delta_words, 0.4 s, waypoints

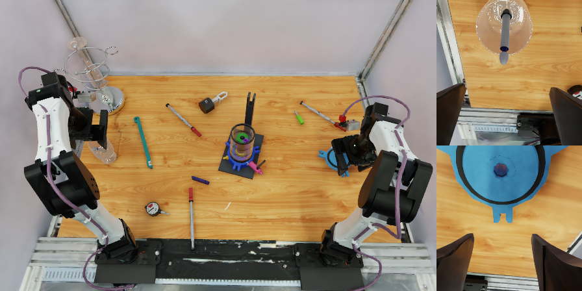R 421 889 422, -2 99 13, 99 0 17, 66. L -422 786 469, -1 97 23, 100 1 1, 93. Camera 962, -2 86 50, 100 2 0

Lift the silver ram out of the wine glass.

R right 0 tipaway 0 L left 6 down 2 away 8 tipnear 1 tipright 1 open 1
